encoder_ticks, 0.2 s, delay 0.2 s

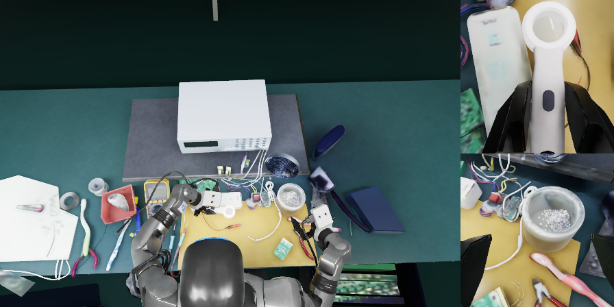R joints 3 -26 -41 -28 4 53 66, 228 -272 153, 74 34 -58, 37 -93 -6, 82. L joints -58 37 -49 18 -4 19 -68, 280 23 74, -13 -56 -82, -98 21 1, 26. Camera 22 -18 1067, 43 -2 -90, -4 -100 0
2085,1752,1580,1724,2092,2650,2796,82,1391,2464,1491,2254,2008,2268,1273,26

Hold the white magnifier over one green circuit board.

2085,1752,1580,1724,2092,2650,2796,82,1346,2387,1509,2388,2011,2318,1330,0
